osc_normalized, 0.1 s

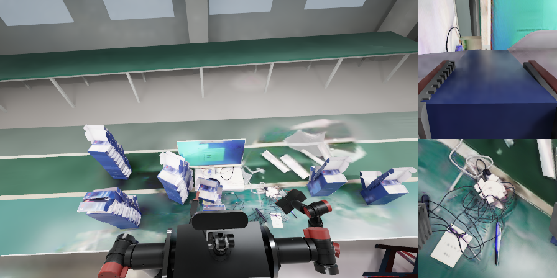R 316 -411 325, 59 -1 -81, 46 -81 35, 70. L 426 119 137, 98 -19 -1, 1 -1 100, 38. Camera -94 25 1356, 66 0 -75, -3 -100 -3

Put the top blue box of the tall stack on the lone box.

[0.000, 0.000, 0.000, 0.000, 0.000, 0.000, -1.00, -0.006, -0.004, -0.021, 0.000, 0.000, 0.000, 0.10]
